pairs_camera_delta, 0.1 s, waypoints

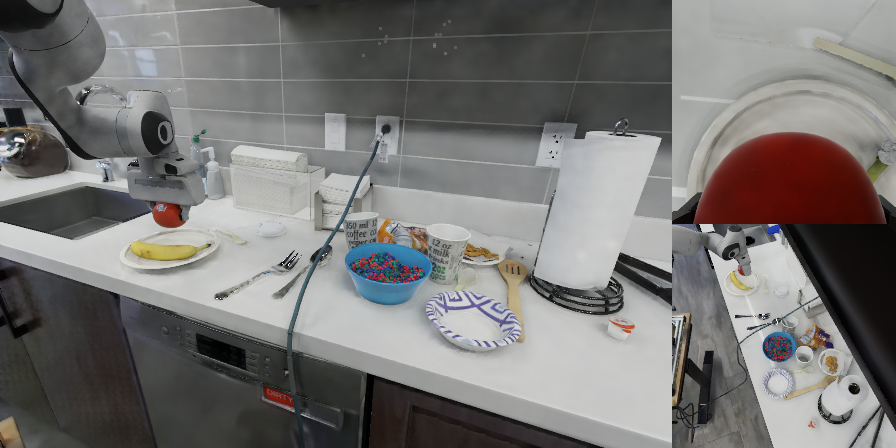R -415 -24 848, 0 93 38, 95 12 -28, 67. Camera 400, 1 -92 -38

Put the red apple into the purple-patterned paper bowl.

position x=+4 y=-2 z=-1 rotation rx=+0.3 ry=-0.5 rz=+0.5 grip=-8
